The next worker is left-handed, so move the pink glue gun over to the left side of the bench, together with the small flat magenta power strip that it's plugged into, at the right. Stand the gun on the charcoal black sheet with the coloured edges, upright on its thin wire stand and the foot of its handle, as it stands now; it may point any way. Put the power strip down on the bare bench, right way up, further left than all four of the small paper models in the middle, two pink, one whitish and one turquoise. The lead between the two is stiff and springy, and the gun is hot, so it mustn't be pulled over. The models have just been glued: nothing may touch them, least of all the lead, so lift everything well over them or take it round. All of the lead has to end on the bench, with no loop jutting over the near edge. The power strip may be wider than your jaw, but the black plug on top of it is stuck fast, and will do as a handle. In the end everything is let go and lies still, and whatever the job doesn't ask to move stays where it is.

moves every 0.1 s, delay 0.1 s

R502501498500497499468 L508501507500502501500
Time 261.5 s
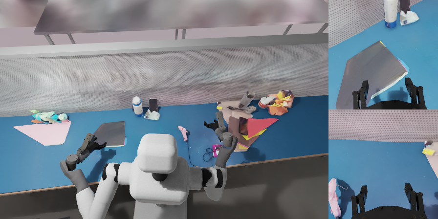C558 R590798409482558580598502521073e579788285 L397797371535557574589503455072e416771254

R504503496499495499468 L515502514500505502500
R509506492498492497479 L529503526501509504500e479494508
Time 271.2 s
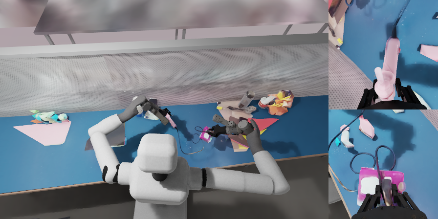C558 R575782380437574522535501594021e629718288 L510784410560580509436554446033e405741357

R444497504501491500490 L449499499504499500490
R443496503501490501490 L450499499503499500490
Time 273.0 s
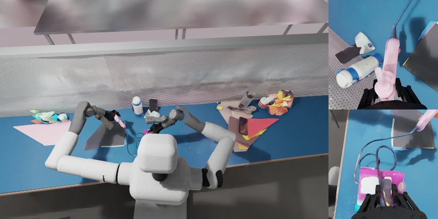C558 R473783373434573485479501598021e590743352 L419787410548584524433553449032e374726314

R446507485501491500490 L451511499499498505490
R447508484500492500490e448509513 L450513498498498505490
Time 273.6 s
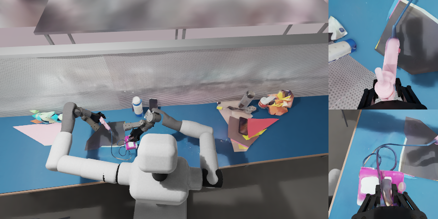C558 R443793366438575477464499593021e561747359 L391798410537591521428542444032e375729317

R491553495501499494490 L497549497490500505490
R495552496501499494490 L499548498490500505490
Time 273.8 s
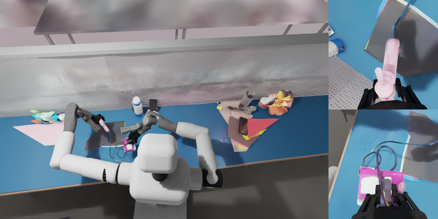C558 R441803366442578478463499593021e557749358 L390808410533593515427535442032e377733321

R499551497501499494490 L501547499490500505490
R500550497502500495490 L499546497490499505490
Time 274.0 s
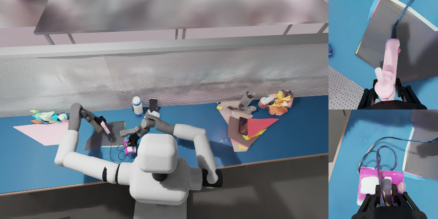C558 R441813366445581478463500593021e553752357 L390818410529595509425528440032e379738326

R504547498502500494490 L500543498490499504490
R508544497501499494490 L499540498490500503490
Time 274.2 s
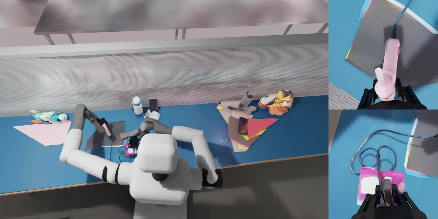C558 R441821366447582480463500593021e552753356 L390824409527596504425523438032e382741330

R512534500502499494490e496512493 L500531499491500502490
R516527501502500494490e501511494 L500524499493499501490
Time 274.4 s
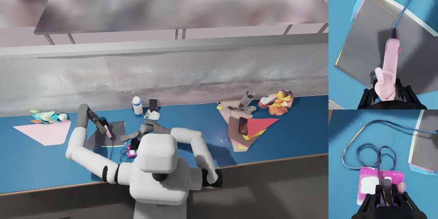C558 R444831367453586481462499593021e550756354 L390833409524597496425516436032e387745336

R510516498500500497490 L500516499497500500490e509500514
R507511499 L499510498e503495508
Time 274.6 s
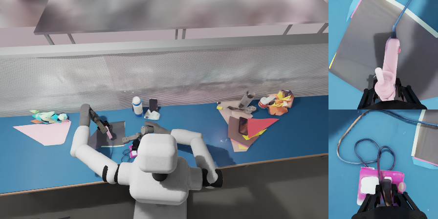C558 R447834367454587482463500593021e550757353 L391837409525597494425516436032e389746339

R503506498 L496504498
R502504498 L497502498
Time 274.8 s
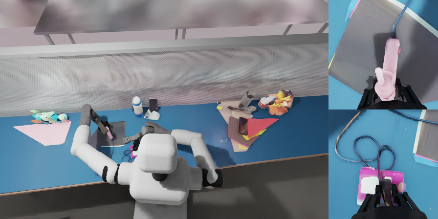C558 R447835367455587482463500593021e551758353 L390837409525597493425515436032e389745340

R501502498 L499501499
R500502498
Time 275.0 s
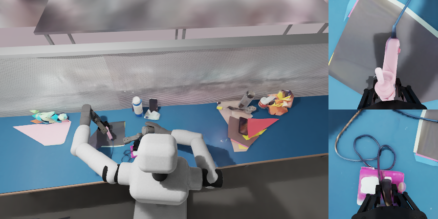C558 R447835367455587482463500593021e551758353 L390837409525597493425515436032e389745340

R500501498 L499501499
R500501498 L499502498
R500501498
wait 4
R500500500500500499520 L500501499499500501526
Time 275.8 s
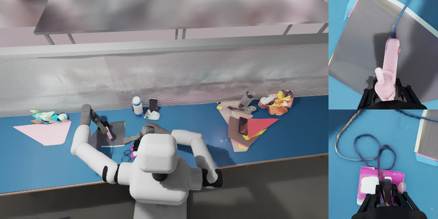C558 R447835366455587481463500593021e551758353 L390837409525597493425515436032e389745340

R500500500500500499520 L500501499499500501526
R500500501501500500516 L500500500500500500522
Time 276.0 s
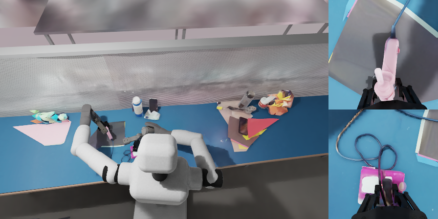C558 R447835366455587481462500593037e550758353 L390838409524597493425514436052e389745340

R502501502 L500499501500500500506
R501501501
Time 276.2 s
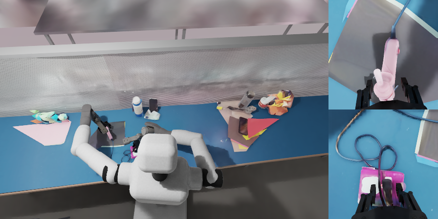C558 R447835366455587481462500593040e550758353 L390838409524597493425514436057e390745340

hold
hold
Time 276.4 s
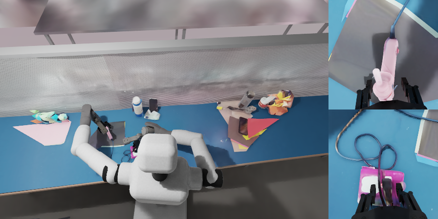C558 R447835366455587482462500593040e551758353 L390838409524597493425514436058e390745340

hold
R505491503 L498489501
R509482504 L495478501
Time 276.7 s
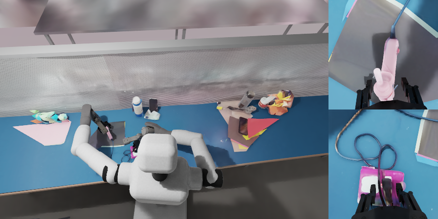C558 R448835366455588482462500593040e551757353 L390837409524597492425514436058e389745340

R514465507 L489462503504500500500
R516453508 L486452504507500500500
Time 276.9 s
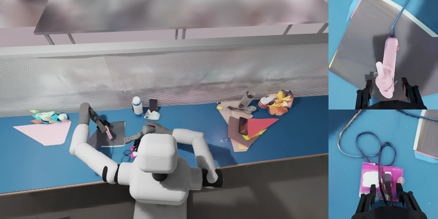C558 R451829367456588481462501593040e555754355 L389829409525597494424515436058e386741338

R513457509 L487459504508499500500
R509467507 L492470504507500500500
